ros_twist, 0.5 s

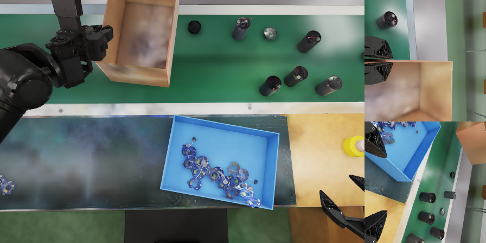R 271 -443 233, 75 31 -59, 40 -91 3, 92. L 724 204 278, 79 -10 -61, -12 -99 0, 4. Camera 311 -6 865, 21 -2 -98, -1 -100 2

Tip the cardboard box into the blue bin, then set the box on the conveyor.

right_twist: {linear: {x: 0.000, y: 0.000, z: 0.000}, angular: {x: 0.00, y: 0.00, z: 0.00}}
right_gripper: {position: 0.092}
left_twist: {linear: {x: -0.005, y: 0.072, z: -0.006}, angular: {x: 0.01, y: 0.09, z: 0.21}}
left_gripper: {position: 0.000}
